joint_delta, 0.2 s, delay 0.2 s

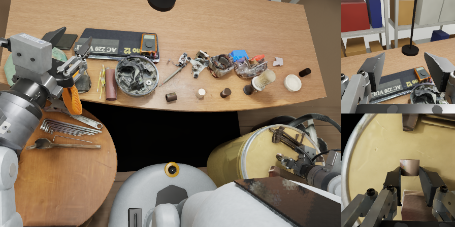R joints -133 39 44 126 78 -19 36, 156 -398 -26, 34 -12 -93, -36 -93 -1, 25. L joints 100 -59 -68 -134 -43 28 24, 415 302 312, 90 -36 -23, -36 -93 4, 56. Camera 149 201 705, 25 -21 -95, -5 -98 20

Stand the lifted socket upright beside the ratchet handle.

R426483491545325591428489 L504555567539477453526499
